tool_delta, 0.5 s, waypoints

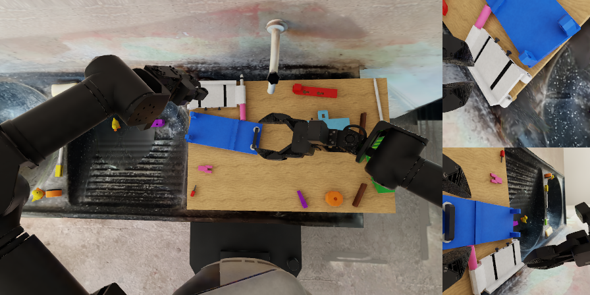R 37 779 129, -87 46 17, 18 -2 98, 73. L -129 769 275, 29 91 30, -69 -2 73, 22. Camera 890, -9 99 12, 100 9 0

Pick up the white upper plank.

R500500500500500500501 L456511522512489549501
